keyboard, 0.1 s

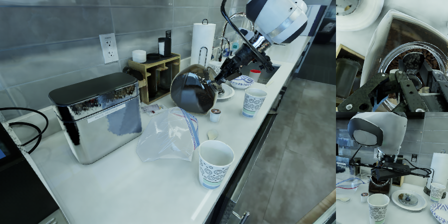R 224 267 670, -58 81 10, 1 13 -99, 28. Camera 413, 0 54 84, 100 -1 0

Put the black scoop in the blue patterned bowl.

> d14 r6 w2 x28
